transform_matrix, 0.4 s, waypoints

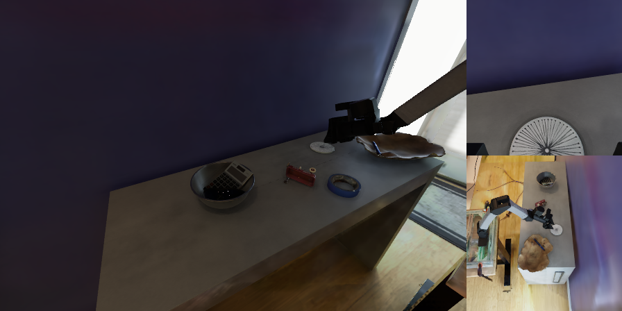R 561 41 56, 88 -22 -43, -24 -97 0, 39. Camera 129 759 431, 75 -41 -51, -50 -87 -3
matrix: 0.418 -0.243 0.876 0.561 -0.101 -0.970 -0.221 0.041 0.903 0.004 -0.430 0.056; gripper: 0.039

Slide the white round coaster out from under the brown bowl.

matrix: 0.414 -0.229 0.881 0.630 -0.091 -0.973 -0.211 0.026 0.906 0.007 -0.424 0.030; gripper: 0.040
